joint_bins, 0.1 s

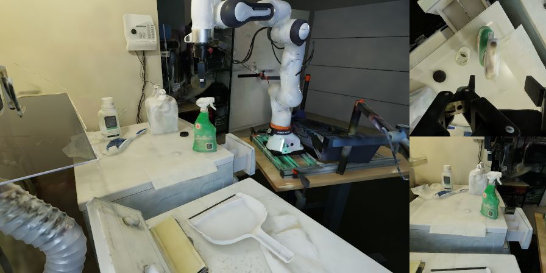R joints 2 -6 19 -99 2 94 33, 493 206 318, 0 0 -100, 23 97 0, 70. Camera 618 1159 482, -12 -91 -39, -99 14 -1

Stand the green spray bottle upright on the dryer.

128 127 128 120 128 135 128 202
